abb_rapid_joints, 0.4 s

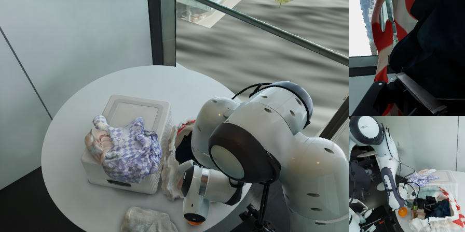R joints 15 30 -2 -146 -125 105 87, 518 -80 88, 73 -65 -20, -14 15 -98, 71. Camera 60 336 969, 56 -33 -76, -51 -86 0
MoveAbsJ [14.7,29.6,-1.6,-145.8,-124.7,104.8,87.3], vmax, fine, tool0;
g_MoveTo 71.4;

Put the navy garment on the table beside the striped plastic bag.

MoveAbsJ [13.5,31.5,-1.3,-144.7,-124.7,108.0,87.4], vmax, fine, tool0;
g_MoveTo 88.0;
